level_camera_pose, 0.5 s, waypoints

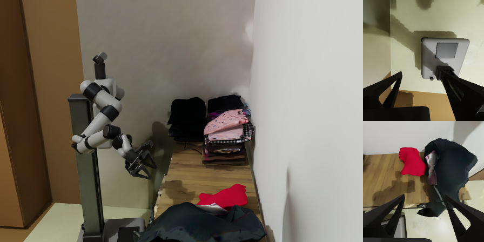R -128 681 1225, 78 62 -13, -17 1 -99, 89. L -366 1141 2074, 6 100 0, 10 -1 -100, 89. Base. Camera 919, 0 34 94, 100 0 0
R468670556578562487483501401089 L409785768506600500510499400089 B500500500

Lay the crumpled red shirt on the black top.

R468670556578562488483501401089 B525499514
